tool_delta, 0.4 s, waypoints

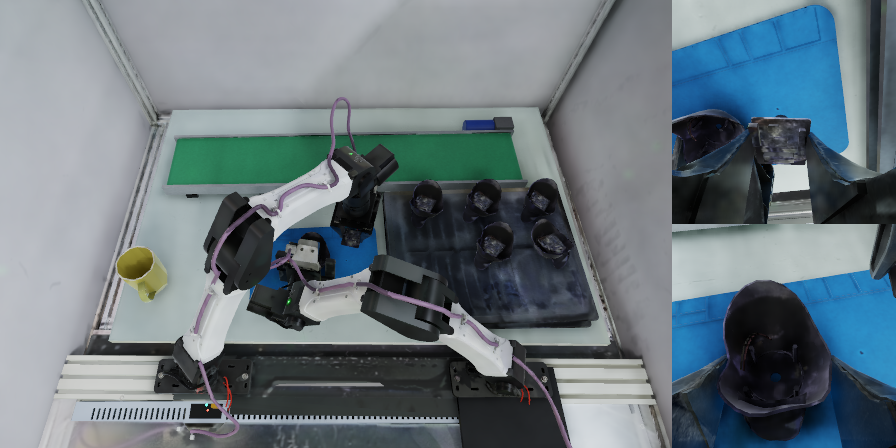R -73 923 441, 18 23 96, 98 -2 -18, 76. L 21 865 477, 4 98 19, 97 1 -26, 39. Camera 950, -2 86 50, 100 2 0

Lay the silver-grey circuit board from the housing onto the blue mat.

R500500500500500500486 L500506537506505497489
